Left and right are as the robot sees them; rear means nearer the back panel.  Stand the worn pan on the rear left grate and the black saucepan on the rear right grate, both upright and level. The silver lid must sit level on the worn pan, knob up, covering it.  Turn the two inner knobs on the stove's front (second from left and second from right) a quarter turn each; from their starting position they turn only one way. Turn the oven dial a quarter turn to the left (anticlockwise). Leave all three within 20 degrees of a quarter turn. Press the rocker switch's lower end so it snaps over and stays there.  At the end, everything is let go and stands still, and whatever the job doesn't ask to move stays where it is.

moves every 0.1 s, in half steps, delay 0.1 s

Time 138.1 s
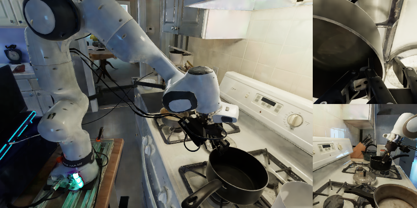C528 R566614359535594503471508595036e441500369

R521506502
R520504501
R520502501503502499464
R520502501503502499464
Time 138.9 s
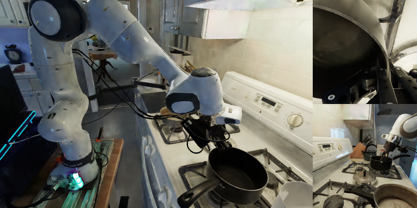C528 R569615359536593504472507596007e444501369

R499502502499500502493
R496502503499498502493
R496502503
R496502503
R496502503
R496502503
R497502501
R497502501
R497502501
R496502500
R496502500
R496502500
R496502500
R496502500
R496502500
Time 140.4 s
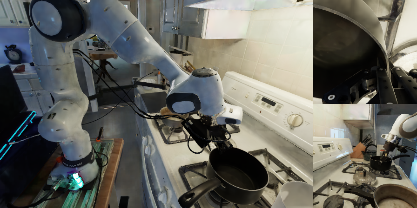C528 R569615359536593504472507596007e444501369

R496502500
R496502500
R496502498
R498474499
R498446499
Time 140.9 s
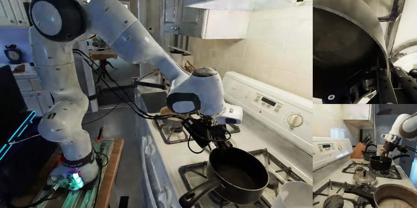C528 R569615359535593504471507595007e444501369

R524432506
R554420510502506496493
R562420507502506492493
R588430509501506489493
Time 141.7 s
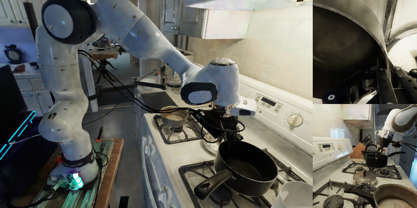C528 R580610363530595505470505595007e452503370

R613460511500508491493
R623456514501508489493
R603454510501506489493
R606454512501506489493
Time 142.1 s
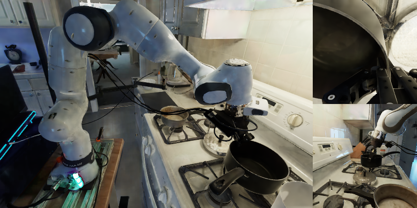C528 R592611366530595504471505595007e461508372

R611454512503506490493
R616452515503506490493
R622452516503506490493
R618456516504506488493
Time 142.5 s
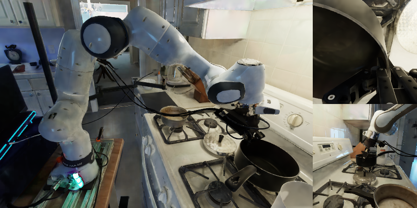C528 R604611368529596504470505595007e471515373

R612458515504506488493
R588458509504506488493
R566464503504506488493
R547470500504506488493
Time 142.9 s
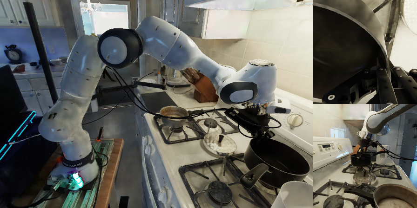C528 R612613370529596504470505595007e477520374

R535472498504508488493
R529472497504508488493
R529472497504506488493
R527476496504506488493
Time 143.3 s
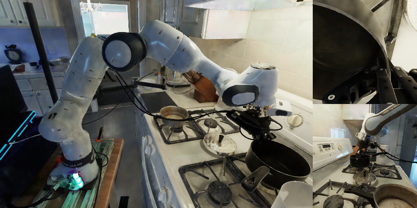C528 R613615370528596504471505595007e479522374

R527480496505506487493
R527484496505506487493
R525484495505506487493
R522488496504506488493
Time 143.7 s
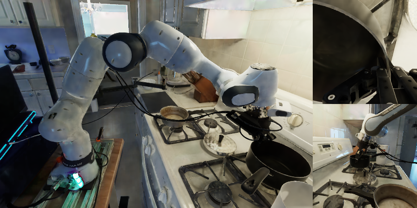C528 R613615370529596503471505595007e479522374

R521492495504506488493
R519496494504506488493
R516500495504506488493
R516500495504506488493
R516500495504506488493
R516500495504506488493
R516500495504506488493
R516500495504506488493
R516500495505506489493
R516500495505506489493
R516500495505506489493
R513500496505506489493
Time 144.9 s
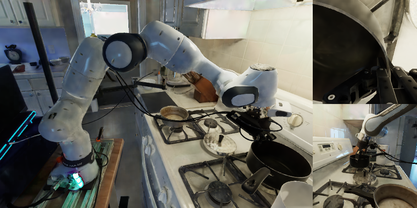C528 R613616370530595503471506595007e479522374

R513500496505506491493
R510500498504504493493
R505500498503504495493
hold
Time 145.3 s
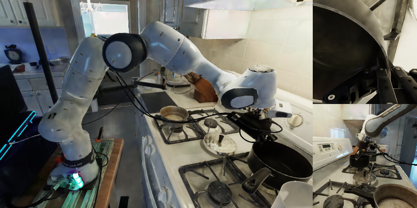C528 R615616369533594504473506596007e479522374

hold
hold
hold
hold
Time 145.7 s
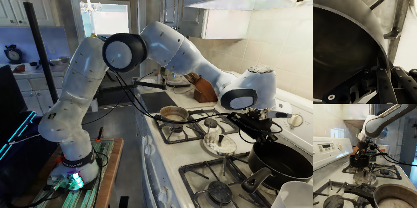C528 R615616369534594504473506596007e479522374

R499500502502500501525
R499500502502500501525
R499498502502500501523
R501492503503500499514
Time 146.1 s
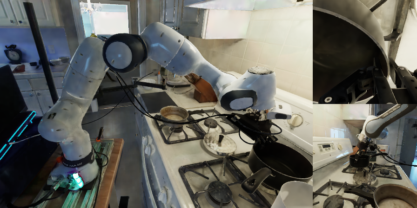C528 R615617369533594504474505596029e480522374

R502486505503500499505
R502484505
R500486504
R501486503
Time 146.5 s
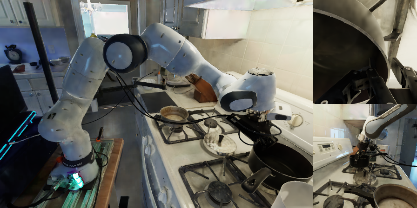C528 R615617369534594504474505596032e480522373

R499490502
R497494501
hold
hold
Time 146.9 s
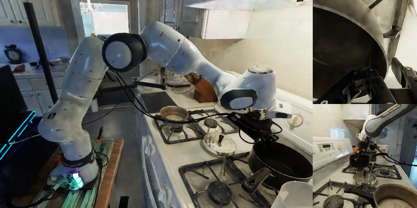C528 R615615369535594505474505596032e479522373

R484476501
R473450500
R459422497
R445406494
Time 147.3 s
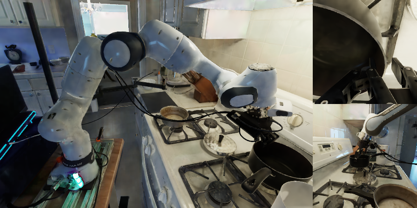C528 R614610370534594505474504596032e476519373

R421426484
R401450474
R397478469
R389498466495500502500
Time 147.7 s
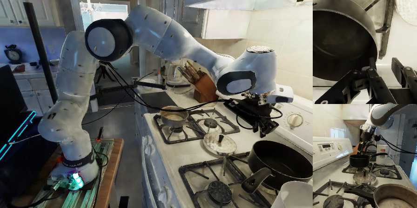C528 R606599368534594507474502597032e468512372

R389506463493498501500
R388510460494498499500
R415508468492498498500
R415506465493498496500
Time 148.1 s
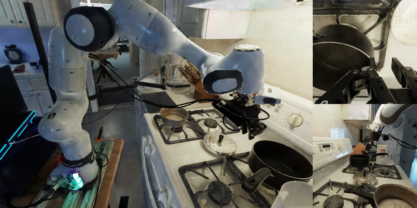C528 R591599364532594507474502597032e457506371

R413504464493498496500
R402506459493498496500
R423504465493500496500
R419502465493500496500
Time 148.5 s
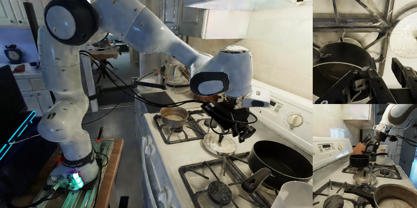C528 R581600361532595507474502597032e449502369

R415502465494498495500
R404504459494498495500
R425502466494498495500
R421502466493498496500
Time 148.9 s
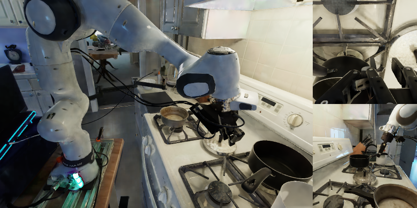C528 R570601357532594507474501597032e440500368

R417502464493498496500
R408506460492498498500
R428504465493498496500
R425508462492498498500
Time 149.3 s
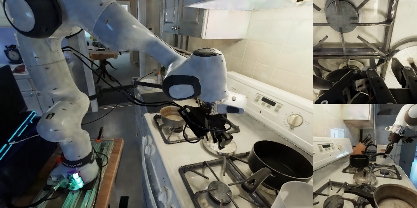C528 R558601352531595507474501597032e430498367

R422512460493498501500
R414516453492498503500
R432512463493498501500
R431514460494498504494
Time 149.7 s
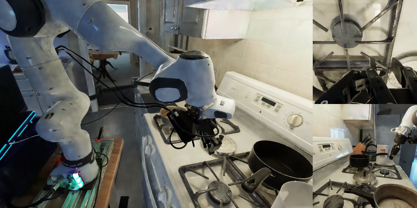C528 R549603348529595506474502597032e424497366

R425518457494498508494
R416526450494498512500
R433520459495498509500
R434522457495498511495
